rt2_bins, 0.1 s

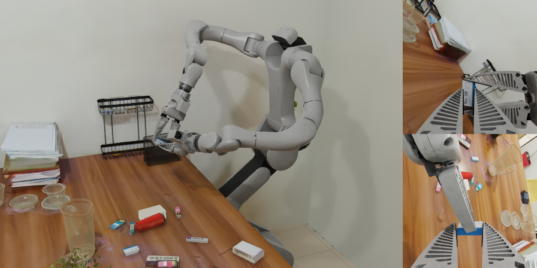R 572 -5 265, 49 18 -85, 87 -7 49, 56. L 573 11 266, 39 -88 -25, -47 -43 77, 20. Camera 1005 1686 932, -32 -88 -34, -94 34 0

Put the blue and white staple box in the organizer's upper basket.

0 128 128 128 128 128 128 150 128 128 128 128 128 128 218
